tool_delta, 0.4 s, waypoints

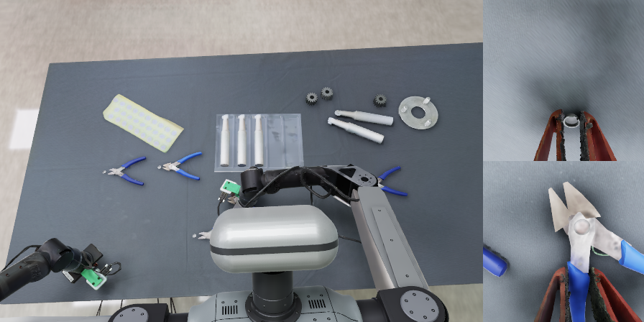R -2 1148 336, -9 100 4, 49 0 87, 14. L -479 1151 147, 0 100 0, -68 0 -74, 10. Camera 1165, -2 92 39, 100 2 0

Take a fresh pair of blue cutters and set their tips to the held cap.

R499501501500500500486 L499499499500500500490
